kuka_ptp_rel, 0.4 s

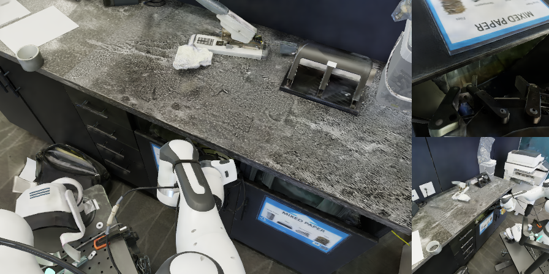R joints -45 89 55 -124 -2 199 -65, 558 291 -134, 39 74 -54, -60 65 46, 76. Camera 284 -221 757, 27 51 -81, 88 -47 0

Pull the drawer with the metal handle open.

PTP_REL {A1 -0.44, A2 0.60, A3 0.01, A4 -0.03, A5 -0.77, A6 -0.07, A7 -0.24}
GRIP(87.5)
